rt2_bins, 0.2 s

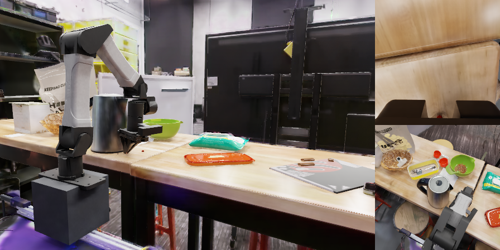R 280 42 13, 2 10 -100, -97 22 0, 6. Camera -469 -600 252, 88 45 -14, 46 -89 2

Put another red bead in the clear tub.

0 129 128 130 129 126 127 255
